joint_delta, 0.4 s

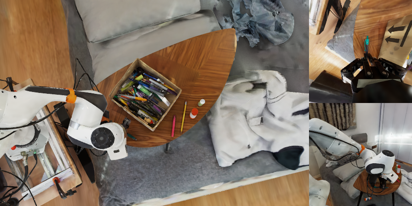R joints -50 -16 17 -146 20 134 14, 389 -223 42, 13 8 -99, 85 50 15, 9. Camera 455 -373 1290, 8 16 -98, 88 -48 0

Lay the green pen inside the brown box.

R498480493495489481501492
